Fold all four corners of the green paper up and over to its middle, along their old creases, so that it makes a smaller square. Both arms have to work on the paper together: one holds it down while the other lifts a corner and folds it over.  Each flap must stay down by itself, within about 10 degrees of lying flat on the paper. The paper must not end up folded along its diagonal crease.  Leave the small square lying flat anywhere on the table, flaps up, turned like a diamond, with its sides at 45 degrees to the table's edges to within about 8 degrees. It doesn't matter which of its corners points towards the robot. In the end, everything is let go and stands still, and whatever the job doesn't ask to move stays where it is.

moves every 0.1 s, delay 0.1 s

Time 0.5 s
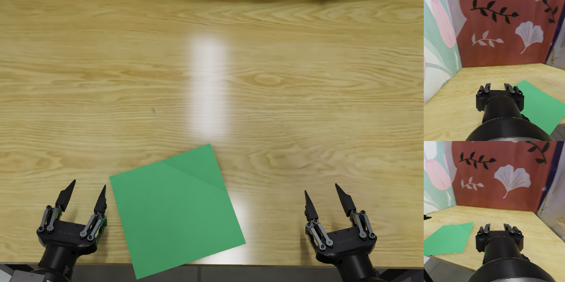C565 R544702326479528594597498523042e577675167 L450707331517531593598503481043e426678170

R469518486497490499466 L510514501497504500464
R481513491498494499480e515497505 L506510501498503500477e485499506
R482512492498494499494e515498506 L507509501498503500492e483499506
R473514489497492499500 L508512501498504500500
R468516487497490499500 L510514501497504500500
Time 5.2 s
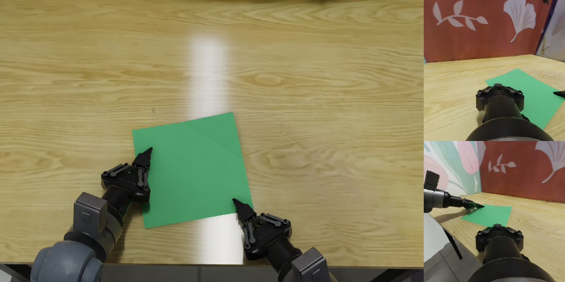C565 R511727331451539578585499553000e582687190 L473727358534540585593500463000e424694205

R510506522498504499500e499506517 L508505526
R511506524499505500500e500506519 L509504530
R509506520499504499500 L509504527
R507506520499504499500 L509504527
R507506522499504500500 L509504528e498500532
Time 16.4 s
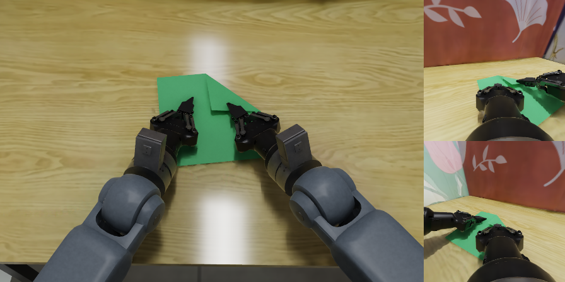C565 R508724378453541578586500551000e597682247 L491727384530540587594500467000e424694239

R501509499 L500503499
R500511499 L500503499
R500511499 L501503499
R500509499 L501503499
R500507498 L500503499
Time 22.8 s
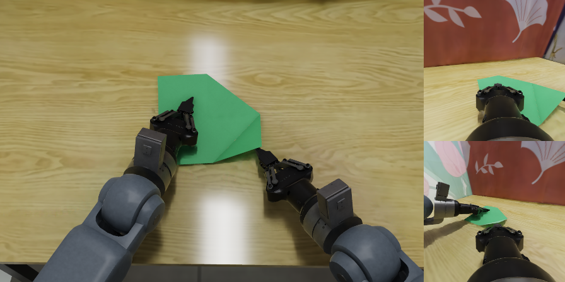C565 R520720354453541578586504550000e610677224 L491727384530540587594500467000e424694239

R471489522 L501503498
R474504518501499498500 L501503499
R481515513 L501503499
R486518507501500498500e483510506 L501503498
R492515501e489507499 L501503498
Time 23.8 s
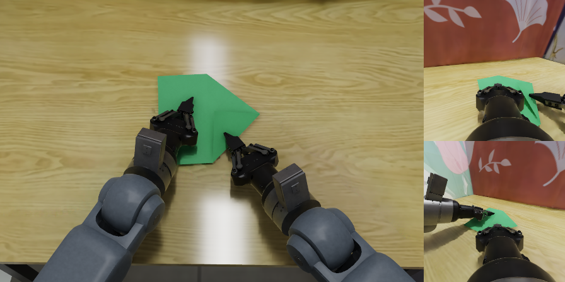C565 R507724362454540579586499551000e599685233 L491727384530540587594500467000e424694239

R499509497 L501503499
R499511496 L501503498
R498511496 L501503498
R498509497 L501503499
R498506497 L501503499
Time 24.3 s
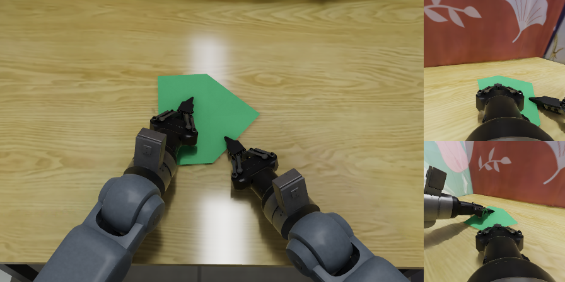C565 R507727361454540579586499551000e599685232 L491727384530540587594500467000e424694239

R499505497 L501503498
R499505497 L501503498
R499505497 L501503498
R499505497 L501503498
R499505498 L501503498
R499505498 L501503499
R499504498 L501503498
R499504498 L498492500500492497532
R499504498 L495481502499485495532
R499504498 L487483509500484494525
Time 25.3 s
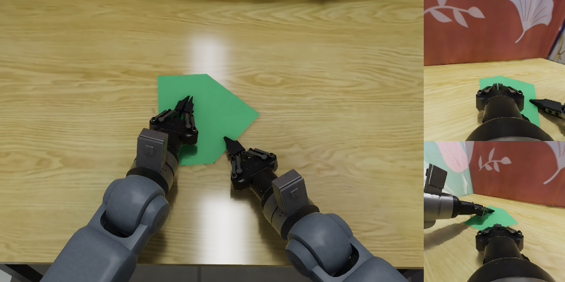C565 R507727361454540579586499550000e598685232 L490727384524541588597499475014e427695239

R499504498 L476486520502485494508e509500511
R500504498 L475493518501489496500e498497514
R500504498 L475495519501490497500
R500504498 L473496521501487495500
R500504498 L477496518501488496500
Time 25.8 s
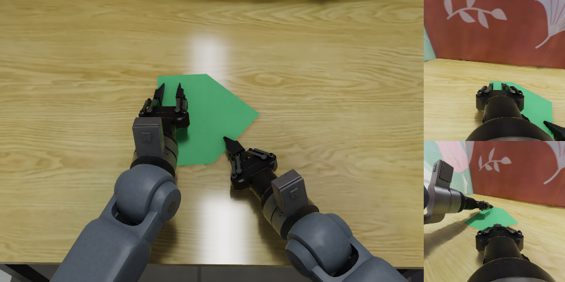C565 R507727361454540579586499551000e598685232 L479725391506541591600491498030e433696241

R500504498 L489500510501495498500e493496513
R500504498 L496504505e484494511
R500504498 L497504504
R500504498 L502504502
R500504498 L506503497
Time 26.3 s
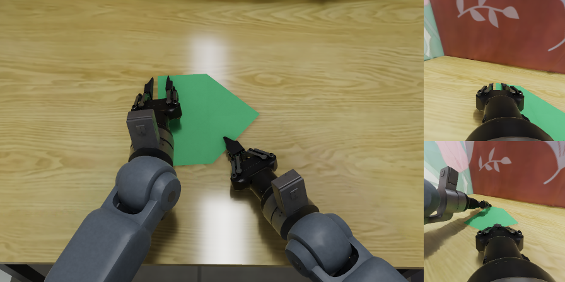C565 R507727361454540579586499551000e598685232 L474727395500540592599488505030e433695246

R500504498 L510503492e493498501
R500504498 L511502491e491497502
R500504498 L510502493
R500504498 L507498495
R500504498 L506493496
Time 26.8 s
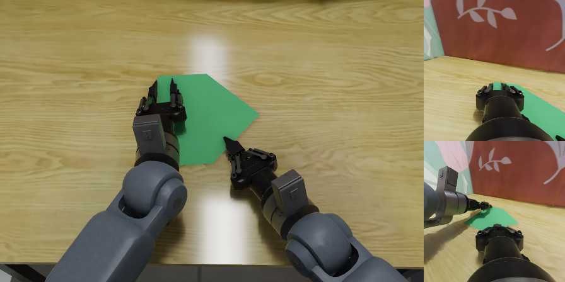C565 R507727361454540579586499551000e598685232 L477727393499540592599488506031e431694246

R500504498 L508482495e492497504
R500504498 L510472495e491496506
R500504498 L505473500
R500504498 L499482503503501499500
R500504498 L494491503
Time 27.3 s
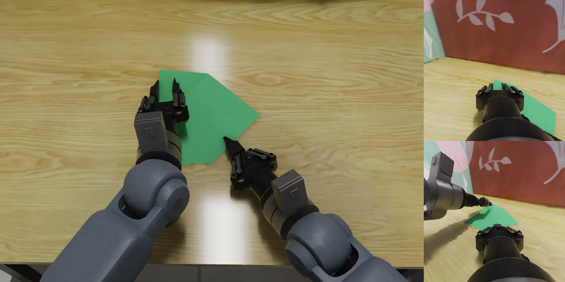C565 R507727361454540579586499551000e598685232 L478722391499542591599489506031e428693247

R500504498 L494492502
R500504498 L494491502e489496503
R500504498 L494491502e488495504
R500504498 L494489504
R500504498 L498489503
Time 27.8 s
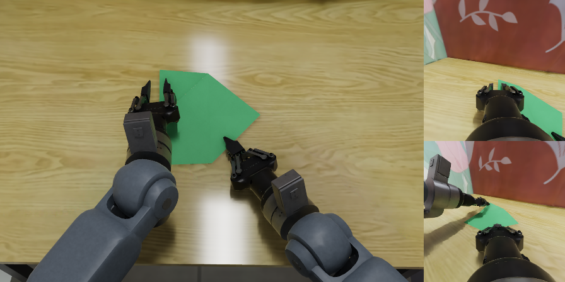C565 R507727361454540579586499551000e598685232 L473722391499542591599489506031e423692247

R500504498 L501490503
R500504498 L503490503
R500504498 L502491503
R500504498 L502491503
R500504498 L502491503
R500504498 L502493502
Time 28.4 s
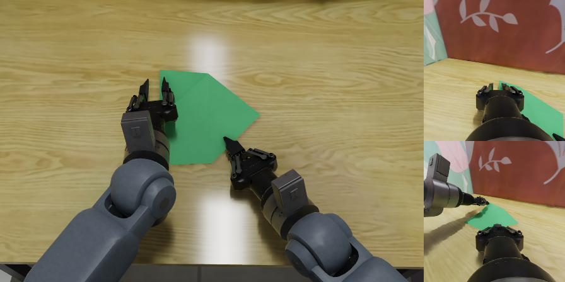C565 R507727361454540579586499551000e598685232 L473721391500541591599489505031e423692247

R500504498 L501496501
R500504498 L501498500
R500504498 L500498500
R500504498
R500504498
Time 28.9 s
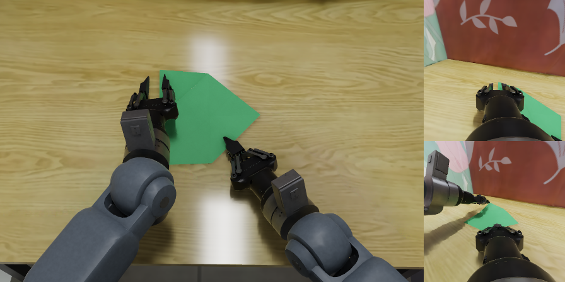C565 R507727361454540579586499551000e598685232 L473720392500540592599488505031e422691247

R500504498
R500504498
R500504498 L496508497500508500469
R500504498 L491516494500516500469
R500504498 L487522491499517501479
R500504498 L495522492499518501500
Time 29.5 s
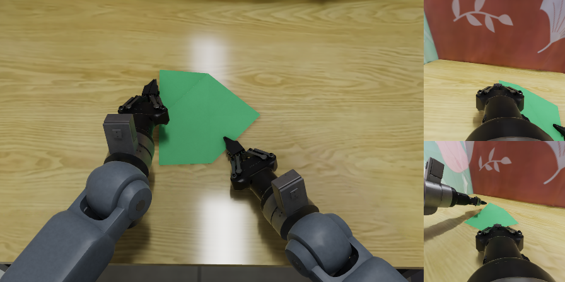C565 R507727361454540579586499551000e598685232 L472722391514539591599487490001e414688246

R500504498 L505515501499519501500
R500504498 L507508511499518501500
R500504498 L507490510500513501500
R500504498 L502483502499509501500
R500504498 L514477492500506500500
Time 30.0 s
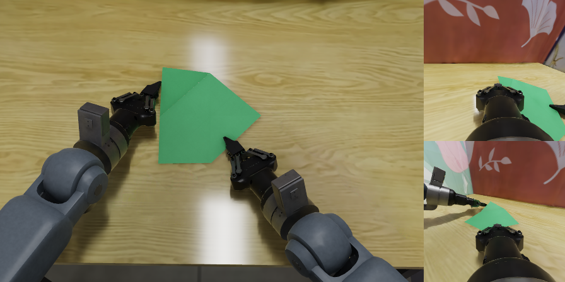C565 R507727361454540579586499551000e598685232 L476724392540541582591488461000e403681250

R500504498 L522474489
R500504498 L530484482501501501500e509509491
R500504498 L532493479502500503500e512512490
R500504498 L522499484
R500504498 L519508489501501503500
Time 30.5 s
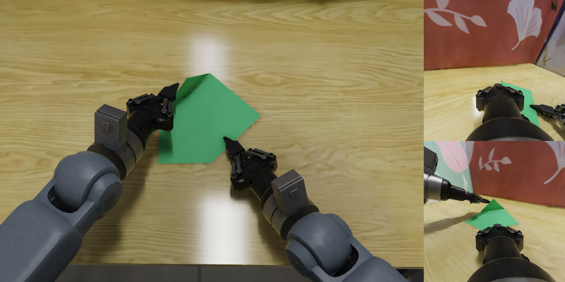C565 R507727361454540579586499551000e598685232 L486716385542540581590491458000e403682248

R500504498 L515515492501500505500
R500504498 L517517491501500504500
R500504498 L507517499501500504500
R500504498 L502517505500500503500
R500504498 L501515507500499503500
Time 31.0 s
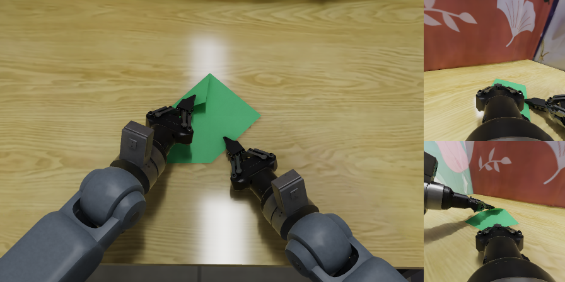C565 R507727361454540579586499551000e598685232 L493721382540540582590498457000e407685248

R500504498 L501512506
R500504498 L501509504
R500504498 L498509503
R500504498 L499509502
R500504498 L498511502
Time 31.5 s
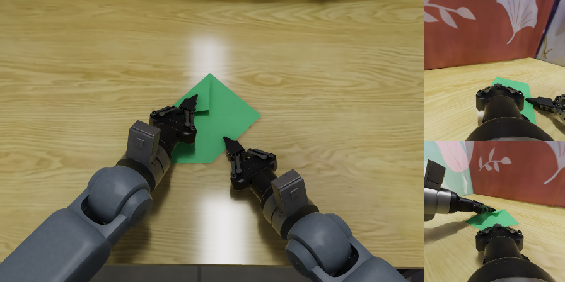C565 R507727361454540579586499551000e598685232 L494725384539540583591499458000e409685249

R500504498 L499510502
R500504498 L499508502
R500504498 L499507500
R500504498 L499506499
R500504498 L499506499
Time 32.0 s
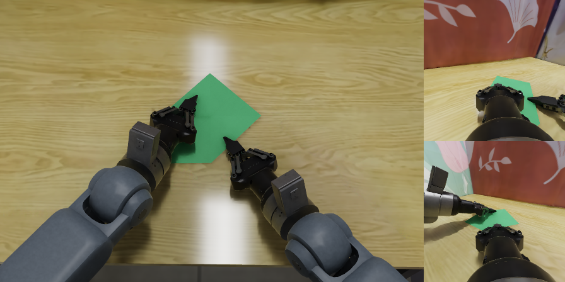C565 R507727361454540579586499551000e598685232 L494727385539540583591499458000e410686249

R500504498 L499506499
R500504498 L499506499
R500504498 L499505499
R500504498 L499505499
R500504498 L499505499
R500504498 L497493496499495500532
R500504498 L496482494499490498532
R500504498 L495484480500490496525
R500504498 L493489470501490496508
R500504498 L493497472500493497500
R500504498 L494495473500493497500
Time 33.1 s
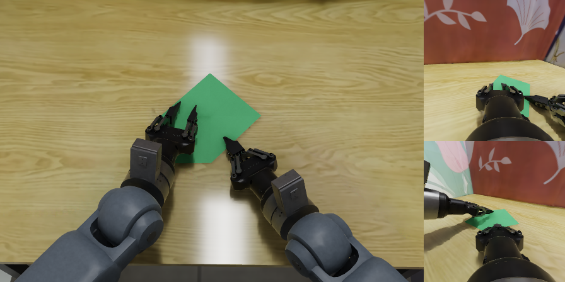C565 R507727361454540579586499551000e598685232 L489724377526541588596496473030e412689241

R500504498 L487494471500490497500
R500504498 L492496473500493497500
R500504498 L493495474501493497500e507505470
R500504498 L488494471501490497500e509505466
R500504498 L492498473500492497500
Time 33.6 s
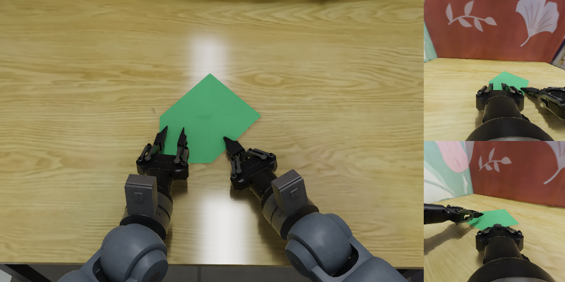C565 R507727361454540579586499551000e598685232 L483724363514540590599493488031e412691227

R500504498 L491496474500493497500
R500504498 L487497471500491497500
R500504498 L492499474500492497500
R500504498 L497502487501496498500
R500504498 L499504497
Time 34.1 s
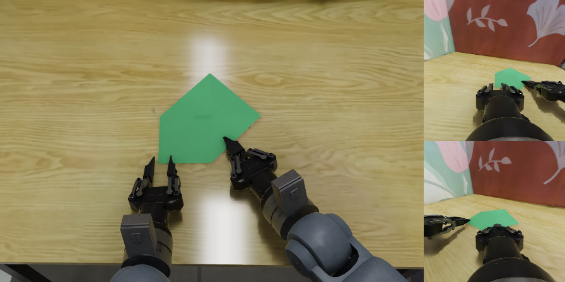C565 R507727361454540579586499551000e598685232 L477725350504541591599488501031e414692215

R500504498 L500508500
R500504498 L500510500
R500504498 L505506501
R500504498 L508503503
R500504498 L508503502
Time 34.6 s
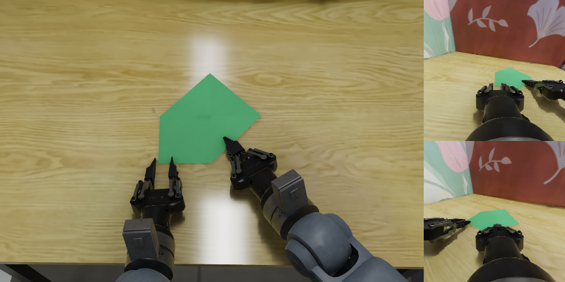C565 R507727361454540579586499551000e598685232 L478726351503539592599488502031e415692214

R500504498 L505502501
R500504498 L504498500
R500504498 L504494499
R500504498 L506483502e507502499
R500504498 L508472505e509504502
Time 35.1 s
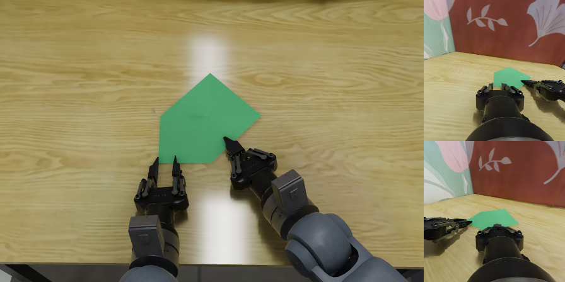C565 R507727361454540579586499551000e598685232 L479726351502541591599489502032e417693215

R500504498 L503476504
R500504498 L498487502
R500504498 L491496500
R500504498 L491497499
R500504498 L492497499
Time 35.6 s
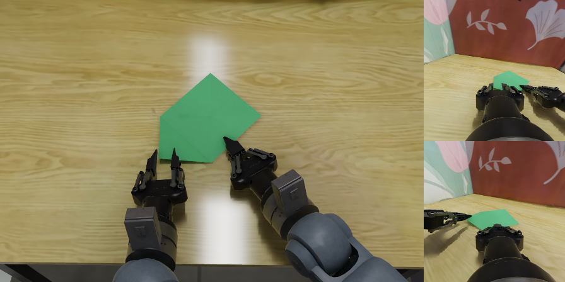C565 R507727361454540579586499550000e598685232 L479720352503540591599488502032e417693215

R500504498 L492496499
R500504498 L493496500
R500504498 L496496500
R500504498 L498497500
R500504498 L499497500
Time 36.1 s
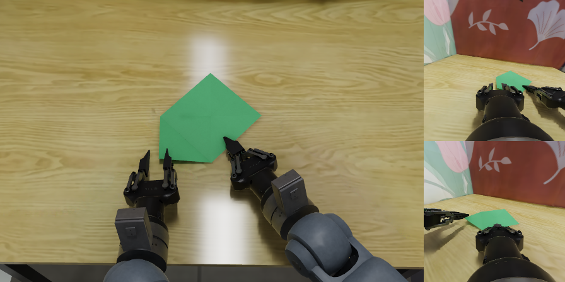C565 R507727361454540579586499550000e598685232 L476720352503540591599488502032e415692214

R500504498 L499497500
R500504498 L500497500
R500504498 L500497500
R500504498 L500497501
R500504498 L500498501
R500504498 L500499500
R500504498
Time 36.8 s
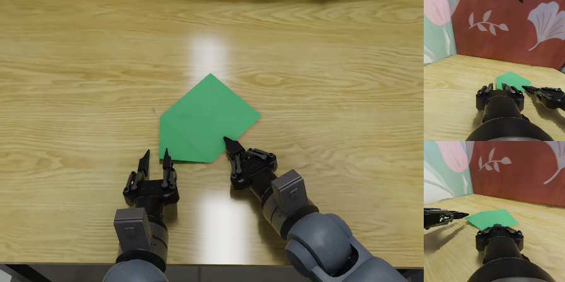C565 R507727361454540579586499551000e598685232 L476719352503540592599488502032e413691214

R500504498
R500504498
R500504498
R500504498 L492508494500508501468
R500504498 L485515487500516502468
R500504498 L486520485499518504479
R500504498 L500518485500519503500
R500504498 L512512499500519503500
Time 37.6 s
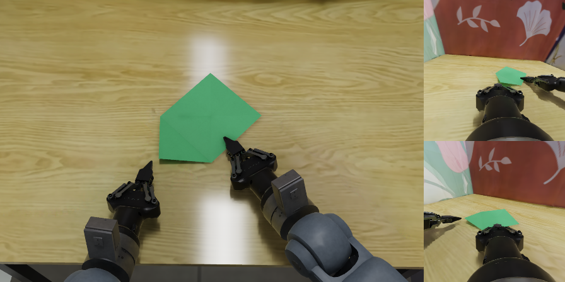C565 R507727361454540579586499551000e598685232 L473724348523540589597490479000e399683213

R500504498 L520510511499519503500
R500504498 L517491517501513503500
R500504498 L508483515501508503500
R500504498 L513478515501504502500
R500504498 L515474520502501502500e513511516
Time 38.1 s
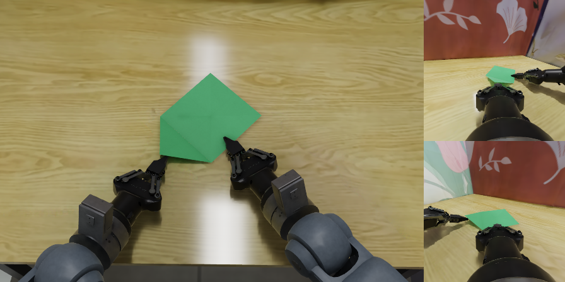C565 R507727361454540579586499551000e598685232 L481722352542541581590495456000e392678222

R500504498 L522481523502500502500e521516520
R500504498 L522488528
R500504498 L519504527501500502500
R500504498 L512515522501500503500
R500504498 L507518515
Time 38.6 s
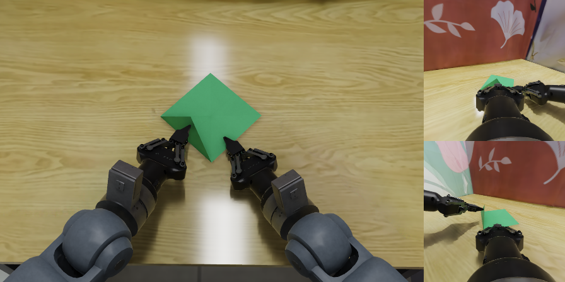C565 R507727361454540579586499551000e598685232 L492716363542540582589499455000e401684232

R500504498 L501517510
R500504498 L497516507
R500504498 L497516505
R500504498 L498513504
R500504498 L498509503
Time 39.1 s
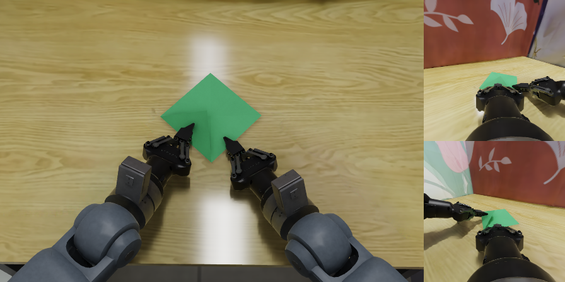C565 R507727361454540579586499551000e598685232 L492723367541540582589500455000e404686235

R500504498 L499509501
R500504498 L500509501
R500504498 L499510500
R500504498 L498510500
R500504498 L499509500
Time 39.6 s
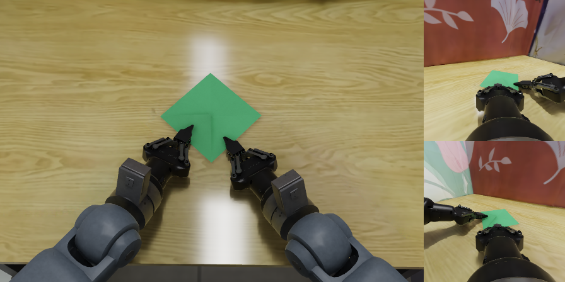C565 R507727361454540579586499551000e598685232 L492726368541540582589500455000e405686235

R500504498 L500507499
R500504498 L500505499
R500504498 L500505498
R500504498 L500505498
R500504498 L500505499
R500504498 L500505499
R500504498 L500504499
R500504498 L500504498
R500496498501500502532 L500496498502500499532
R500487498504500503532 L500488499505500498532
R507475490508504505525 L494475490509496497525
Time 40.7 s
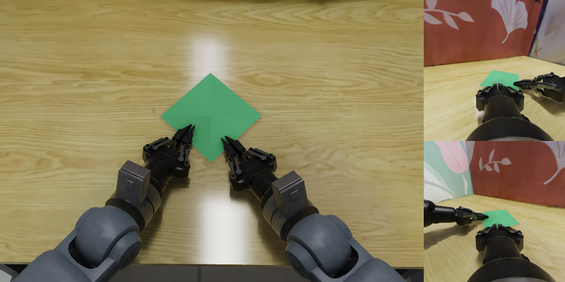C565 R506726360453538580586500551015e598685230 L492726368541538583590500456015e405686234

R514463485512508507508 L489463482513492495508
R513471482509508505500 L490471480509493496500
R511481486505506503500 L492483484505495498500
R509485491504504502500 L492485490504495498500
R509487494504504501500 L494489491503496499500
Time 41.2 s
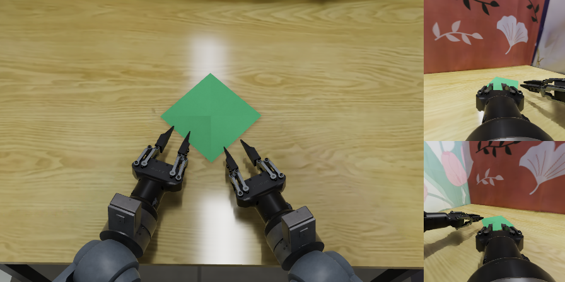C565 R511717352460525588591500541032e600685219 L486716360534524591594501465031e402686223

R508489495503503501500 L495489494503497499500
R506490496502502501500 L495490495503498499500
R507490498503503501500 L495491495502498499500
R506489498503503501500e498500491 L495491496502498499500
R505491497502502501500 L496490496502498499500
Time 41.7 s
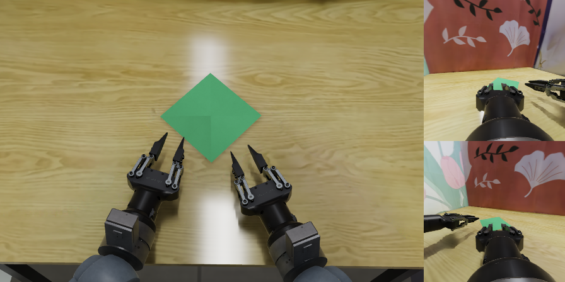C565 R514714349464521591593499537032e601684215 L484714357530521593595500469031e402686219

R504490498502502501500 L495491496502498500500e503501492
R503491500 L497492499e503502494
R502492502 L500494501
R502493503 L500494501
R502493503 L500494501
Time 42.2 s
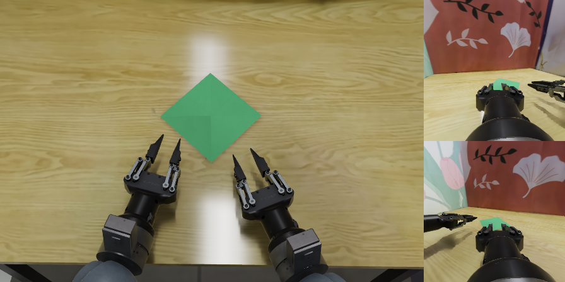C565 R514713347465521592594500535032e601684212 L483713355528520594596501471031e402686216

R502493503 L500495501
R502495502 L500495501
R501497502 L500496501
R501499501 L500497501
hold
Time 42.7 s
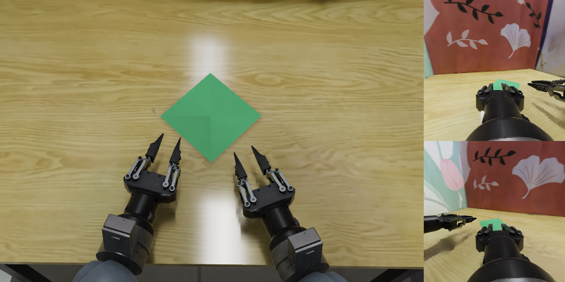C565 R515712348466520592594500535032e601684212 L483712355528520594596501471031e402686216

hold
hold
hold
hold
hold
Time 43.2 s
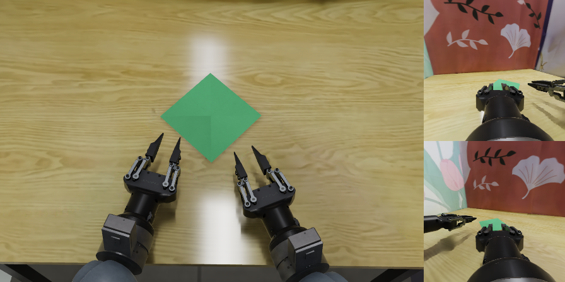C565 R515712348466520592594500535032e601684212 L483712355528520594596500471031e402686216

hold
hold
hold
hold
hold
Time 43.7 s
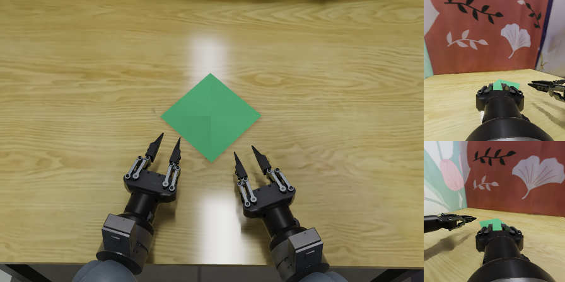C565 R515712348466519592594500535032e601684212 L483712356528519594596500471031e402686216

hold
hold
hold
hold
hold
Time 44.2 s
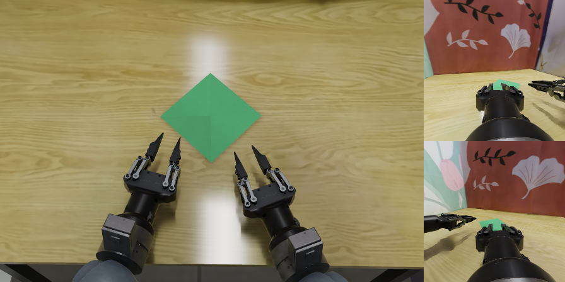C565 R515712348466519592594500535032e601684212 L483712356528519594596500471031e402686216

done
